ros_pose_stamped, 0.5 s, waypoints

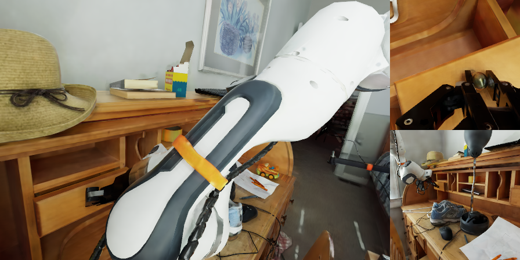R 733 256 367, 81 16 -56, 7 93 37, 24. Camera 354 465 669, 50 -82 -27, -83 -54 11
pose: {position: {x: 0.7329, y: 0.2559, z: 0.3667}, orientation: {x: 0.118, y: 0.876, z: 0.149, w: 0.443}}
gripper: {position: 0.0236}

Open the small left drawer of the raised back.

pose: {position: {x: 0.6510, y: 0.2630, z: 0.3689}, orientation: {x: 0.116, y: 0.878, z: 0.157, w: 0.437}}
gripper: {position: 0.0002}
